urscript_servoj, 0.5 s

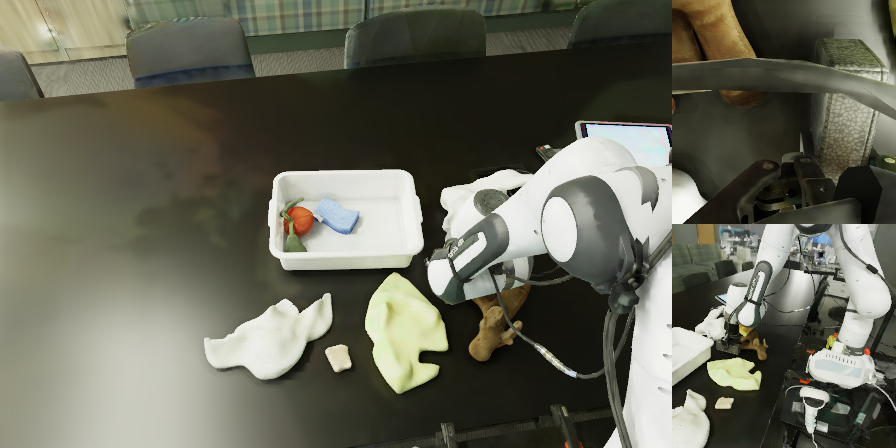R joints 0 35 3 -129 -6 177 5, 569 43 48, 19 3 -98, -5 100 2, 30. Camera -43 373 1073, 61 -7 -79, -11 -99 0
servoj([0.0031, 0.6156, 0.0483, -2.2522, -0.1062, 3.0836, 0.0921])
rq_move(169)

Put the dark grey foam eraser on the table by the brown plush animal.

servoj([0.0389, 0.6687, 0.0099, -2.2118, -0.1132, 3.1088, 0.0988])
rq_move(255)
